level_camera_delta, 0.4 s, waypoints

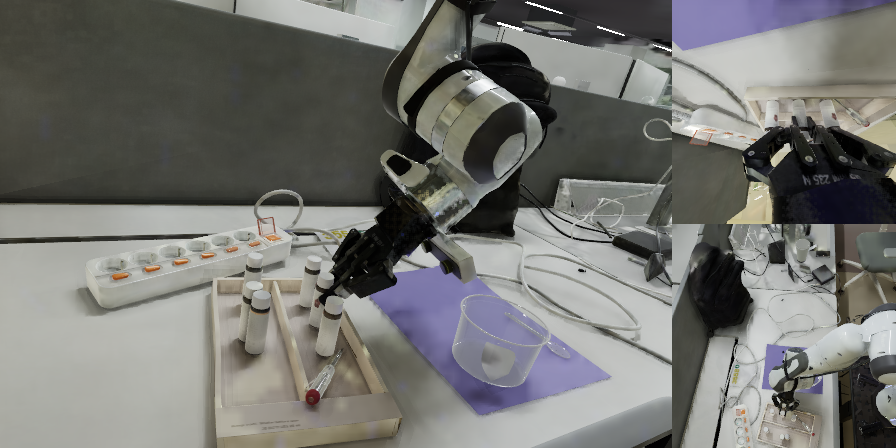R 42 294 501, -61 77 -18, 26 -2 -97, 23. Camera 350, 6 36 93, 98 -18 0

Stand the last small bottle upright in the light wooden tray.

R496499497502496502478
